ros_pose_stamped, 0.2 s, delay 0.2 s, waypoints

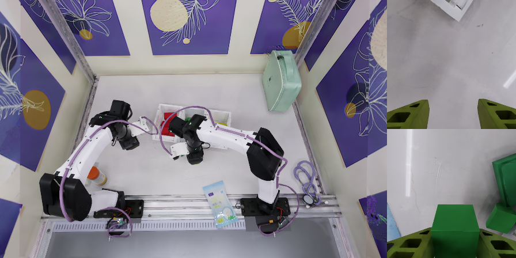R 196 -9 90, -3 4 -100, 98 19 -2, 31. L 264 254 135, 28 -6 -96, -85 -47 -22, 40. Camera -164 -11 946, 50 0 -86, -1 -100 -1
right_pose: {position: {x: 0.1961, y: -0.0092, z: 0.0896}, orientation: {x: -0.637, y: -0.770, z: -0.006, w: 0.021}}
right_gripper: {position: 0.0308}
left_pose: {position: {x: 0.2635, y: 0.2539, z: 0.1352}, orientation: {x: -0.846, y: 0.512, z: -0.137, w: 0.048}}
left_gripper: {position: 0.0402}

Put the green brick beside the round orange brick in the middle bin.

right_pose: {position: {x: 0.2886, y: -0.0145, z: 0.1803}, orientation: {x: -0.714, y: -0.685, z: -0.059, w: 0.133}}
right_gripper: {position: 0.0180}
left_pose: {position: {x: 0.2632, y: 0.2535, z: 0.1350}, orientation: {x: -0.845, y: 0.514, z: -0.139, w: 0.052}}
left_gripper: {position: 0.0403}
